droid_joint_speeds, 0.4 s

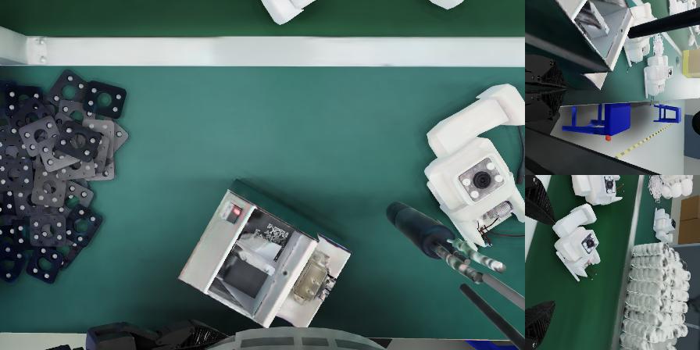R joints 19 -7 -28 -153 19 71 60, 374 -339 230, 78 21 -59, 26 -97 -1, 92. L joints 77 48 4 -128 -9 -22 -36, 0 94 108, 3 -87 -49, -100 -4 0, 0. Camera 276 19 809, -9 3 -100, 0 -100 -3

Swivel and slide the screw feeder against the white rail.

[0.00, 0.00, 0.00, 0.00, 0.00, 0.00, 0.00, 0.00, -0.15, -0.10, -0.18, 0.10, -0.13, 0.05, 0.04, 1.00]
